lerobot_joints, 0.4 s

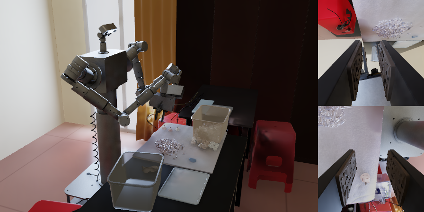R joints 150 -115 -93 -77 23 130 139, 338 -27 118, -16 3 -99, -99 -1 16, 33. L joints 74 106 -87 -116 -59 90 -130, 339 132 155, 0 -84 -54, 100 -1 2, 16. Camera 936 -1678 843, -32 88 -34, 94 34 0
{"right_j1.pos": 150.1, "right_j2.pos": -114.8, "right_j3.pos": -93.4, "right_j4.pos": -77.1, "right_j5.pos": 23.0, "right_j6.pos": 130.0, "right_j7.pos": 138.9, "right_grip.pos": 42, "left_j1.pos": 74.3, "left_j2.pos": 106.3, "left_j3.pos": -86.7, "left_j4.pos": -115.6, "left_j5.pos": -59.5, "left_j6.pos": 90.2, "left_j7.pos": -130.1, "left_grip.pos": 21}

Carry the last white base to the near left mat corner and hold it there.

{"right_j1.pos": 149.5, "right_j2.pos": -114.2, "right_j3.pos": -93.3, "right_j4.pos": -78.2, "right_j5.pos": 23.4, "right_j6.pos": 130.6, "right_j7.pos": 138.3, "right_grip.pos": 41, "left_j1.pos": 74.3, "left_j2.pos": 106.3, "left_j3.pos": -86.7, "left_j4.pos": -115.6, "left_j5.pos": -59.5, "left_j6.pos": 90.2, "left_j7.pos": -130.1, "left_grip.pos": 21}
